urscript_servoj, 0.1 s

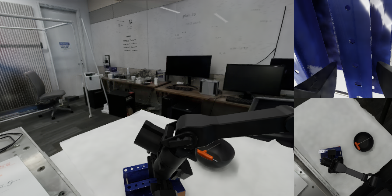R joints 33 142 127 -51 11 153, 502 287 78, 44 5 -90, -77 55 -34, 37. Camera 250 522 475, 71 -63 -32, -67 -74 -3
servoj([0.5756, 2.4841, 2.2179, -0.8887, 0.1900, 2.6755])
rq_move(146)

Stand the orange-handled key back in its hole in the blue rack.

servoj([0.5832, 2.4515, 2.2110, -0.9168, 0.1989, 2.6825])
rq_move(148)
